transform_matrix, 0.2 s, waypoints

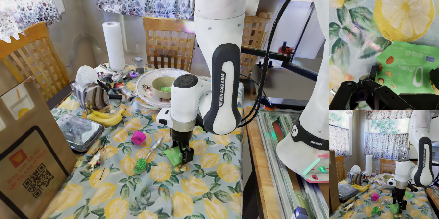R 381 -40 2, 0 0 -100, -52 86 0, 81. Camera 369 456 664, 11 -75 -66, -99 -14 0
matrix: -0.857 -0.515 0.002 0.381 -0.515 0.857 0.001 -0.040 -0.002 0.000 -1.000 0.002; gripper: 0.081

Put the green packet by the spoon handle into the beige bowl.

matrix: -0.861 -0.508 -0.005 0.380 -0.508 0.861 0.000 -0.041 0.005 0.002 -1.000 0.002; gripper: 0.040
